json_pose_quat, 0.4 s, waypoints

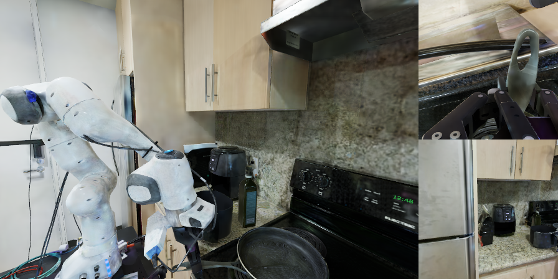R 197 -382 125, 17 -8 -98, 39 92 0, 28. Camera -43 -743 558, 61 78 -14, 79 -62 0
{"arm": {"position": [0.197, -0.382, 0.125], "rotation": [0.093, 0.200, 0.975, -0.021], "gripper": 0.028}}

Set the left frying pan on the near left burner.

{"arm": {"position": [0.151, -0.376, 0.131], "rotation": [0.089, 0.180, 0.979, -0.016], "gripper": 0.000}}
